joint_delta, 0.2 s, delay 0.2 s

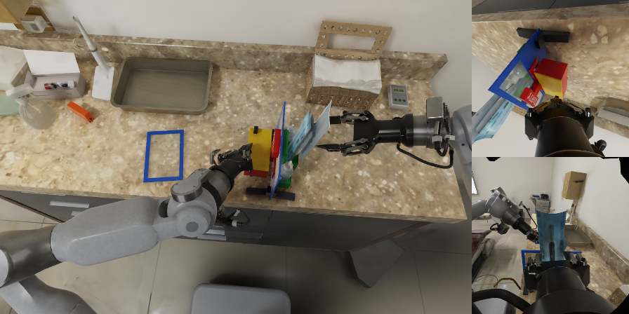R joints -92 -45 60 73 100 2 -76, 529 -142 237, 13 88 -45, 98 -7 16, 56. L joints -60 -43 68 -120 26 -1 54, 547 12 130, 79 -36 -50, 19 91 -37, 0. Camera 176 24 821, 43 3 -90, 8 -100 0

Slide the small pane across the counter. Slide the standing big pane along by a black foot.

R496499514509496494513459 L488510491498485486506500
